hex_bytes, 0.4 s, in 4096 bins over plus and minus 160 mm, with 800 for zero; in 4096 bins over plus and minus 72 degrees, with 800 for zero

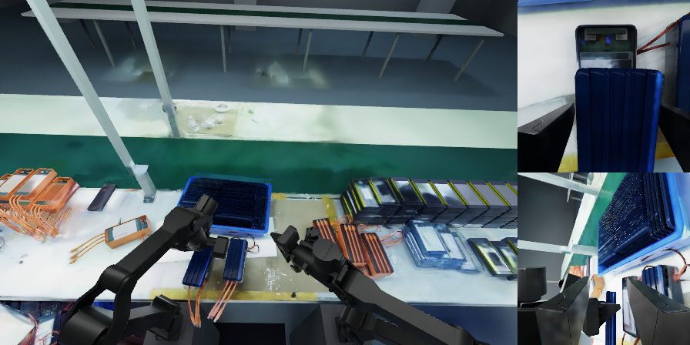R 72 622 305, -68 29 67, 35 93 -4, 30. L -164 725 307, 1 99 11, 99 1 -17, 62. Camera 815, 3 73 68, 100 -3 0

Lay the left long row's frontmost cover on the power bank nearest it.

7F37FF8018057F9801A6D86F7FF8557FF80180063C
